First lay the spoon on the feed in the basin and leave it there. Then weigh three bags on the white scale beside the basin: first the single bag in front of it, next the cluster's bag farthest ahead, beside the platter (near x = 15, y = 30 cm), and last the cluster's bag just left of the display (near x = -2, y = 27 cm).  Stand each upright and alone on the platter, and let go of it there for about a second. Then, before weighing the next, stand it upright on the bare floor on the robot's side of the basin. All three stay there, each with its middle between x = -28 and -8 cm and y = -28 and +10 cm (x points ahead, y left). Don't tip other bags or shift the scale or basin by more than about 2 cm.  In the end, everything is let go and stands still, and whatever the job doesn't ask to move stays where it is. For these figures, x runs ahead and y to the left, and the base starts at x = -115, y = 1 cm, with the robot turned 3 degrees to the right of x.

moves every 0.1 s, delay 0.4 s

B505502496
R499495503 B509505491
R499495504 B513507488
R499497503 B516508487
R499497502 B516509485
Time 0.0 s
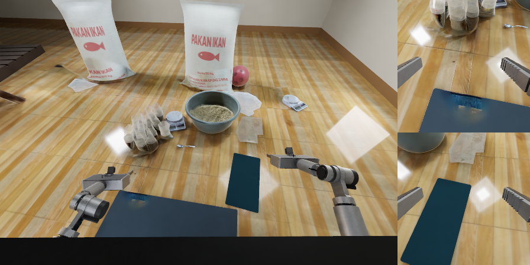C546 R602676380497568573600504500092e608634253 L408687365500567574600499502092e405637236 E500545

R499497502 B516509485
R500498502 B516509485
B516509485
B517508485
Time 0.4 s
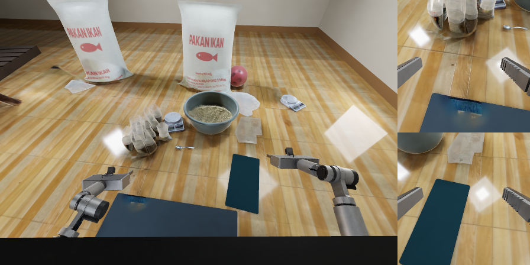C545 R597675381498569573600504499092e602632254 L404686367500567574600499501092e399635238 E500545

B517508485
B517509485
B516509485
B516509485
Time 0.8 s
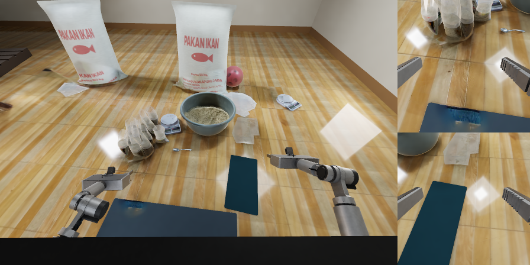C546 R596681381498568573600504499092e601639254 L402693367500567574600499501092e398642238 E500545

B516509485
B516509485
B516509485
B516509485
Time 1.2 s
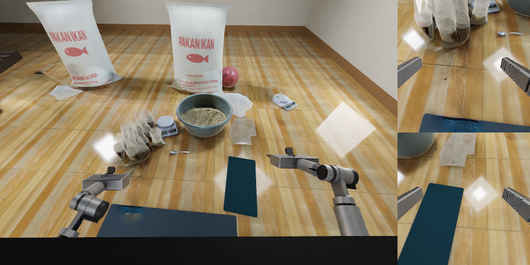C546 R596671379498568573600504499092e601629252 L402682365500567574600499501092e398631236 E500545

B516509485
B516509485
B516509485
B516508485
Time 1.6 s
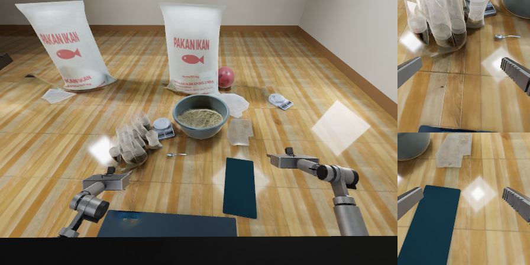C545 R596675382498568573600504499092e601633256 L402687368500567574600499501092e398636239 E500545

B516508485
B516508485
B517509485
B517509485
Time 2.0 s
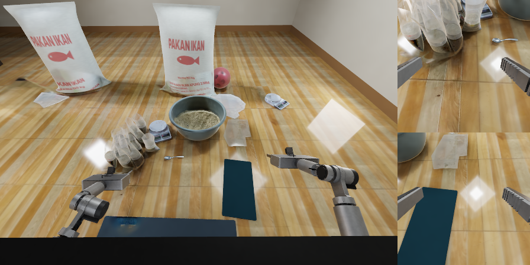C546 R597677380498568573600504499092e602635253 L403689366500567574600499501092e399638236 E500545

B517509485
B516509485
B516509485
B516509485
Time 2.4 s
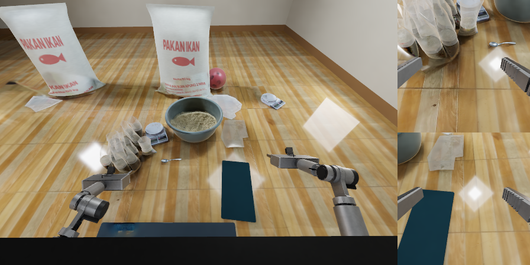C545 R597673382498568573600504499092e602631255 L403685367500567574600499501092e399634238 E500545

B516509485
B516509485
B516509485
B516509485
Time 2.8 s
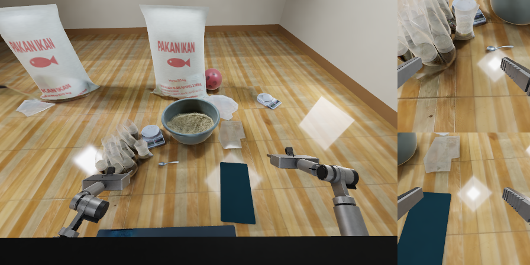C546 R595676383498568573600504499092e600634256 L401688368500567574600499501092e397637239 E500545

B516509485
B516509485
B516509485
B516509485
